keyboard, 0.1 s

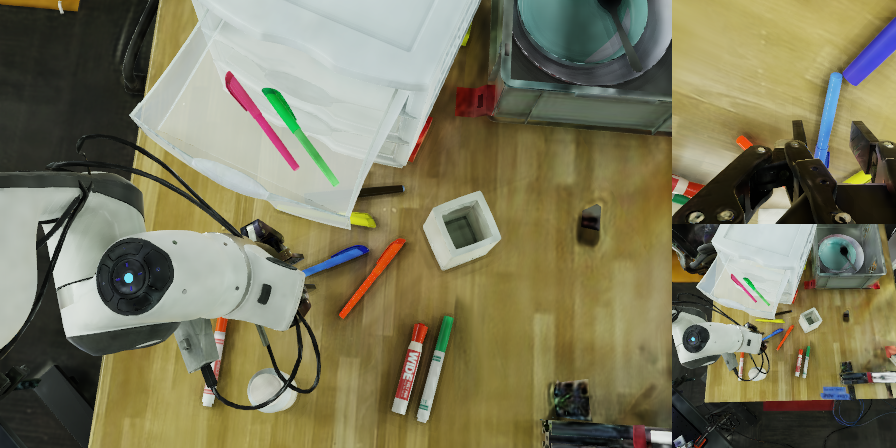R -48 925 156, 37 92 15, -38 0 92, 34. Camera 955, 0 97 24, 100 0 0

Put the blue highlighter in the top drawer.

> d1 f3 w1
